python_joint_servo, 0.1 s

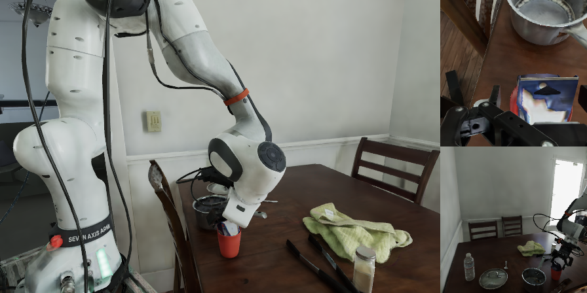R joints -44 12 2 -146 49 128 26, 341 -152 108, 20 61 -76, 95 -32 0, 88. Camera -137 -623 498, 68 70 -22, 71 -71 -3
arm.servo_j([-0.770, 0.208, 0.030, -2.551, 0.847, 2.228, 0.454])
arm.gripper.move(0.088)

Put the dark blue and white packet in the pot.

arm.servo_j([-0.769, 0.215, 0.030, -2.544, 0.848, 2.229, 0.453])
arm.gripper.move(0.089)
